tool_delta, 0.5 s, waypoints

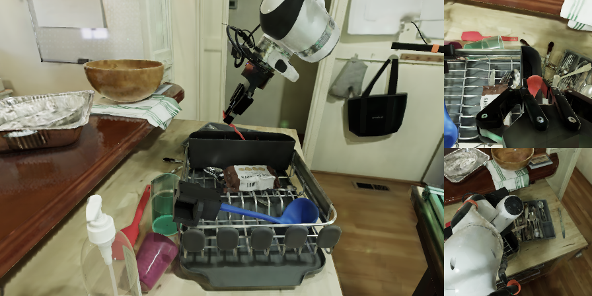R 25 242 670, -51 86 -2, -4 1 100, 29. Camera 454, 2 45 89, 100 -4 0

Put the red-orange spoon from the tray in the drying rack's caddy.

R486503526500501499472
